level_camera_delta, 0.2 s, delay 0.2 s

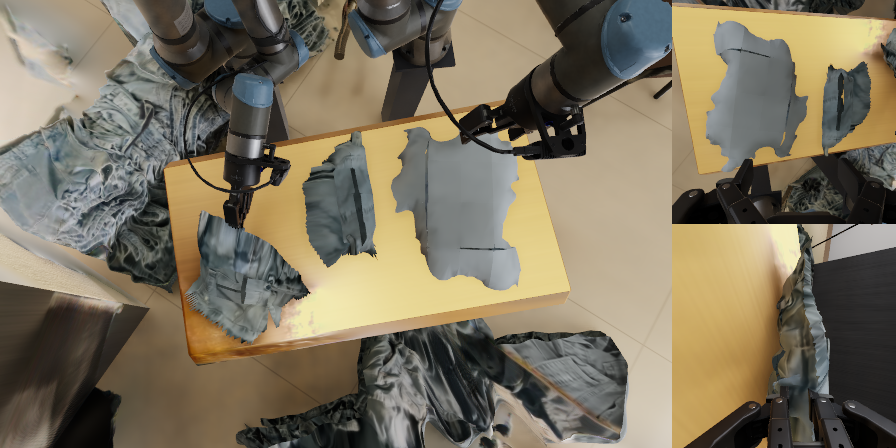R -213 954 152, -18 52 -83, -11 -85 -51, 19. L 258 724 278, -21 98 -3, -97 -21 -14, 87. Camera 1666, 0 98 17, 100 0 0

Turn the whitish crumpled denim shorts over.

R501510505497500500481 L500500500500500500500
